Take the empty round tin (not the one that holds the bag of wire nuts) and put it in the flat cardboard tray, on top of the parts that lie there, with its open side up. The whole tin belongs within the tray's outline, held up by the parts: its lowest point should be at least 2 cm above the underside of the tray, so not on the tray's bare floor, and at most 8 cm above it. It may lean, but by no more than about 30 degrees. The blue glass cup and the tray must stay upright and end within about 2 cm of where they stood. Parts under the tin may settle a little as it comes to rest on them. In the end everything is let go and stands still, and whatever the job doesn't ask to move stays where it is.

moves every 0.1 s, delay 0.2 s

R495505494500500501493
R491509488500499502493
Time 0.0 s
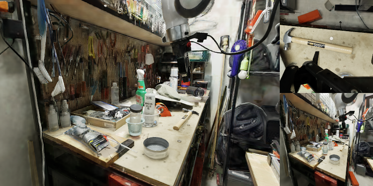C512 R556522401527596509460519410088e628428322

R479520472500498507488
R468530458499498511494
R462537446499497515487
R461539440499497518493
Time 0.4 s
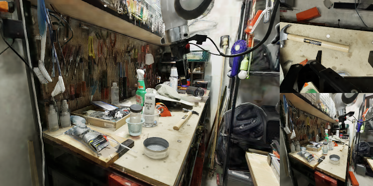C512 R551527396522597509462517409074e628428321

R462539438500497520487
R463538438500497521494
R464537438499497521488
R464538438499497521494
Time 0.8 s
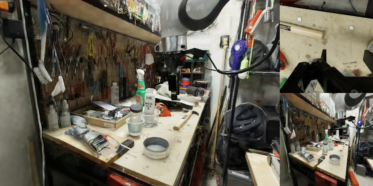C512 R536540379504600509465510407060e629428320

R464537440499497518487
R464537442499498516492
R467534450499499512486
R469531457498500509493
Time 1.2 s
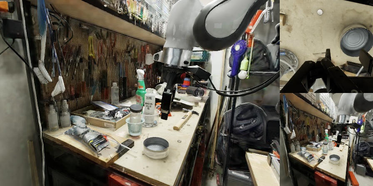C512 R523552361483598509468503405047e627428319

R476524470498501506494
R482517479498501504500
R489510489
R493504495
